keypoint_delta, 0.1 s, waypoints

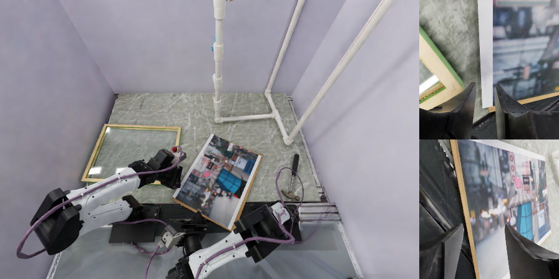R -45 780 100, -30 41 86, 43 -75 51, 48. L -133 812 252, 44 87 22, 84 -30 -45, 22. Camera 855, 2 86 52, 100 -2 0

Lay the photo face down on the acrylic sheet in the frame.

R509509492506491512488466503 L502503500496501498504499495
